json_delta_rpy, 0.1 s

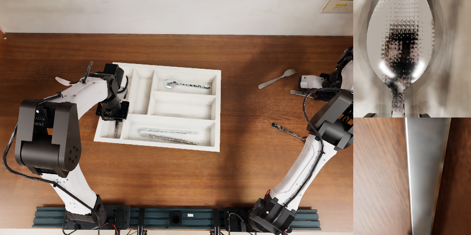R 444 -547 14, 5 -11 -99, 96 -28 8, 9. L 336 228 25, -1 8 -100, -8 -99 -8, 22. Camera 15 2 801, 39 1 -92, 1 -100 0

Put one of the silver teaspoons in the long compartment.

{"right": {"position": {"x": 2.2, "y": 1.1, "z": 18.1}, "rotation": {"roll": -0.6, "pitch": -0.8, "yaw": 0.1}, "grip": 0.00}, "left": {"position": {"x": 5.2, "y": -0.2, "z": 15.1}, "rotation": {"roll": -0.1, "pitch": -1.3, "yaw": 0.0}}}
